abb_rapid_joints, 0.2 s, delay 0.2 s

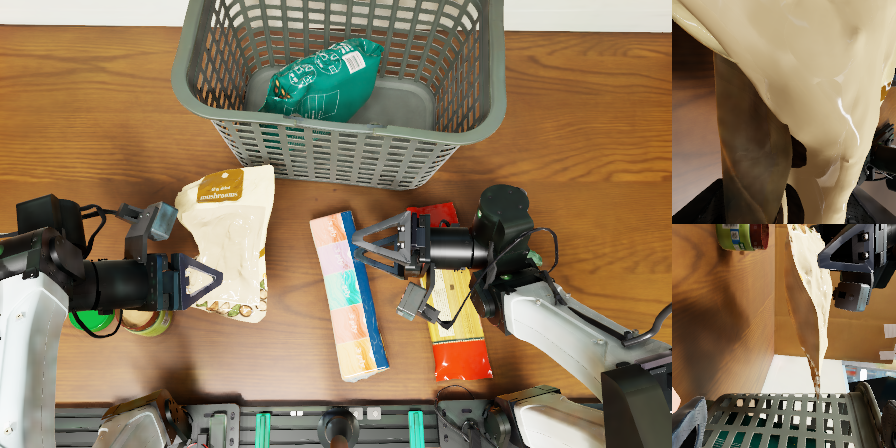R joints 13 82 24 38 -72 -111, 242 -30 171, 7 99 -12, -3 12 99, 85. L joints 18 70 49 -74 49 25, 198 186 166, 20 -72 -67, -14 -70 70, 53. Camera 61 29 788, 33 -4 -94, -2 -100 3
T_ROB_R: MoveAbsJ [13.3,82.5,24.3,37.6,-71.5,-111.0], vmax, fine, tool0;
T_ROB_R: g_MoveTo 85.1;
T_ROB_L: MoveAbsJ [17.7,70.4,49.2,-73.9,48.9,24.5], vmax, fine, tool0;
T_ROB_L: g_MoveTo 53.4;

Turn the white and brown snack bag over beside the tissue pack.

T_ROB_R: MoveAbsJ [17.3,94.6,24.6,61.3,-75.6,-105.8], vmax, fine, tool0;
T_ROB_R: g_MoveTo 84.5;
T_ROB_L: MoveAbsJ [-2.5,68.2,45.7,-64.4,48.5,10.0], vmax, fine, tool0;
T_ROB_L: g_MoveTo 13.3;
